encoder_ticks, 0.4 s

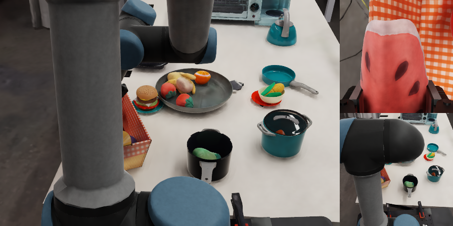R joints -171 -75 122 -134 -62 -26, 416 322 140, -12 46 -88, 53 -72 -45, 43. Camera -405 -55 737, 80 17 -57, 20 -98 0
105,1190,3440,527,1346,1754,43

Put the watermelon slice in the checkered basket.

100,1244,3464,448,1356,1748,3
